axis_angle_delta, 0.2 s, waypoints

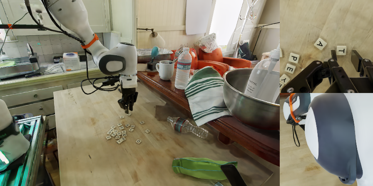R 529 12 33, 0 0 -100, 87 50 0, 33. Camera 307 -601 478, 38 80 -46, 91 -42 1

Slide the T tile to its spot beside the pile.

position: 0.0 0.1 -1.1; rotation: 0.41 0.42 0.81 0.1; gripper: 3.3
